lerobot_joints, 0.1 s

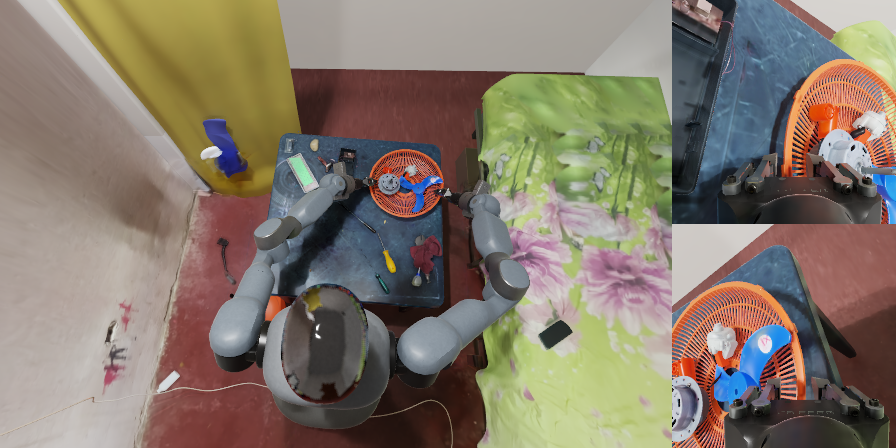R joints -3 40 -51 44 111 -37 -9, 657 -421 55, 52 33 -79, -21 -85 -49, 33. L joints 4 -91 43 -27 -108 27 -5, 697 -139 24, 43 -60 -68, -1 -76 66, 33. Camera 29 -10 1380, 32 2 -95, 8 -100 1
{"right_j1.pos": -2.7, "right_j2.pos": 40.2, "right_j3.pos": -51.2, "right_j4.pos": 43.8, "right_j5.pos": 110.8, "right_j6.pos": -36.6, "right_j7.pos": -9.1, "right_grip.pos": 32, "left_j1.pos": 4.2, "left_j2.pos": -91.3, "left_j3.pos": 42.5, "left_j4.pos": -26.7, "left_j5.pos": -108.2, "left_j6.pos": 27.5, "left_j7.pos": -4.6, "left_grip.pos": 32}

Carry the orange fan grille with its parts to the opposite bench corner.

{"right_j1.pos": -2.7, "right_j2.pos": 40.6, "right_j3.pos": -51.4, "right_j4.pos": 43.0, "right_j5.pos": 110.5, "right_j6.pos": -36.6, "right_j7.pos": -9.6, "right_grip.pos": 0, "left_j1.pos": 3.1, "left_j2.pos": -91.5, "left_j3.pos": 47.3, "left_j4.pos": -26.0, "left_j5.pos": -112.3, "left_j6.pos": 26.3, "left_j7.pos": -4.2, "left_grip.pos": 0}
